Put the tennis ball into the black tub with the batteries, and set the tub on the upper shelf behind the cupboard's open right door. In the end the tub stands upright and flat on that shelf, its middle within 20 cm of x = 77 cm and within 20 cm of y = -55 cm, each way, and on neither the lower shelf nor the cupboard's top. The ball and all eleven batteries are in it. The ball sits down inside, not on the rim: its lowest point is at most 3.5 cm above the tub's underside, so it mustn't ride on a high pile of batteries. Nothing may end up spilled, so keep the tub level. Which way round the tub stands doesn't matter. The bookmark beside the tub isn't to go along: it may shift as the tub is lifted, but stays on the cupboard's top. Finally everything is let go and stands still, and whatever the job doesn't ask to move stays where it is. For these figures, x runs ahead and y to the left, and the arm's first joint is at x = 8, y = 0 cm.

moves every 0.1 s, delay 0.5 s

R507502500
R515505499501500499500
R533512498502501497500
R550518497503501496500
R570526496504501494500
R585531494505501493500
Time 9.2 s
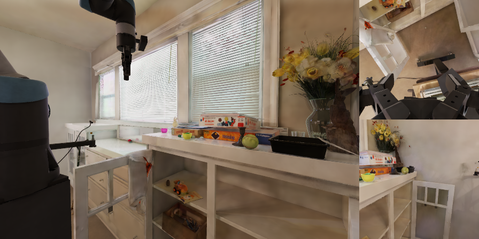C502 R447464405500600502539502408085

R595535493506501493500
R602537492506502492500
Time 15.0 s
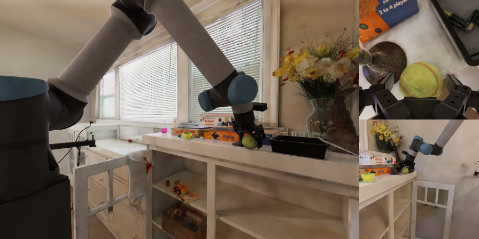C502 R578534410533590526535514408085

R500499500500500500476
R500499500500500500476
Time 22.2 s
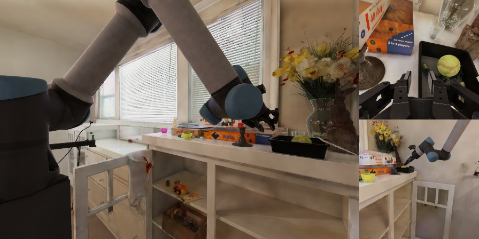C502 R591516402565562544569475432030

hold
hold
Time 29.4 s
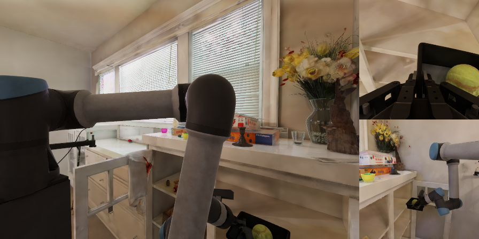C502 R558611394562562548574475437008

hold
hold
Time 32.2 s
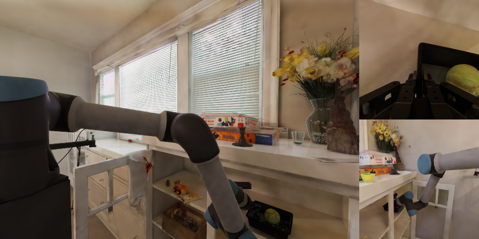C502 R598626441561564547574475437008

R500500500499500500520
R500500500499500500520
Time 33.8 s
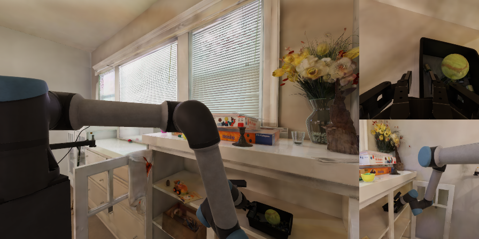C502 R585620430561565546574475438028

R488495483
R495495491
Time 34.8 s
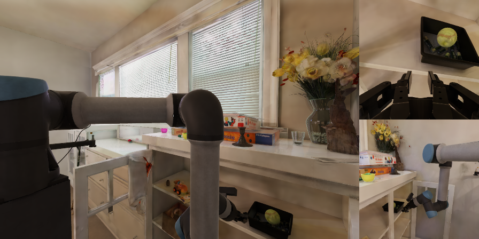C502 R569618412561564546574475438028

hold
hold
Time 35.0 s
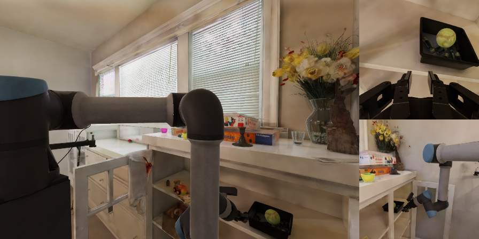C502 R569618412561564546574475437028

hold
hold
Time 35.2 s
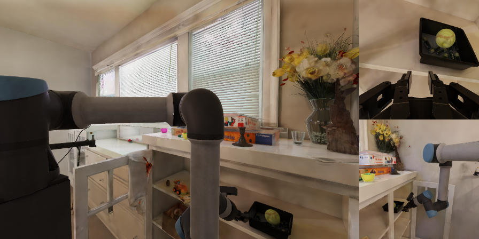C502 R569617412561564546574475437028

hold
hold
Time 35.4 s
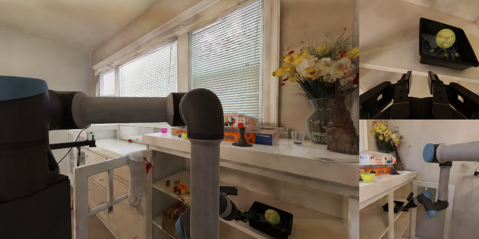C502 R569617412561564546574475437028

hold
hold
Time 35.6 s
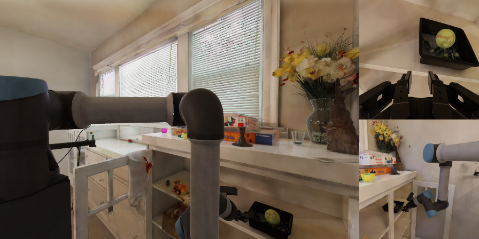C502 R569617412561564546574475437028

hold
hold
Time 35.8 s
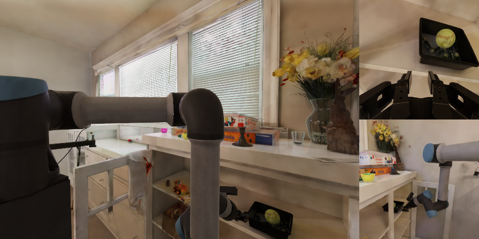C502 R569617412561564546574474437028

hold
hold
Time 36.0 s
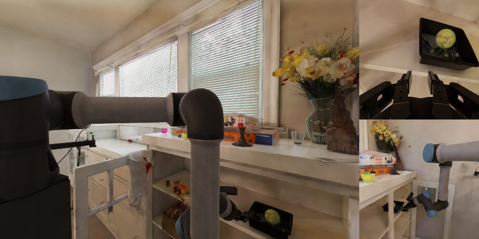C502 R569617412561564546574475437028

done
